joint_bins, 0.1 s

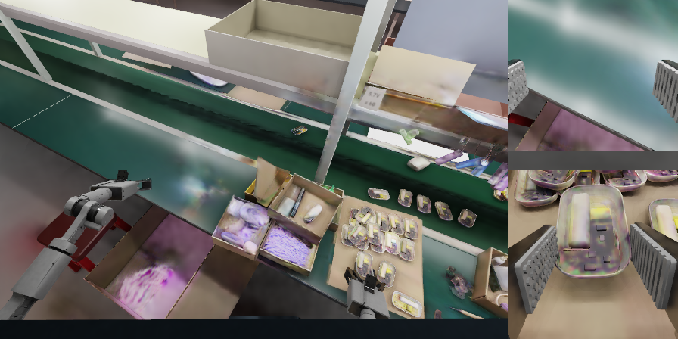R joints -110 96 40 -76 107 -69 -57, 315 -363 46, 74 -36 -58, -43 -90 1, 48. L joints 75 104 -93 -80 10 45 -18, 606 432 161, 74 0 -67, -3 -100 -3, 81. Torso joints 277. Base. Camera 60 0 882, 64 0 -77, 0 -100 0

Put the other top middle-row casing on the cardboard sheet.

130 129 128 134 127 130 133 118 128 128 128 128 128 128 128 255 128 128 128 128
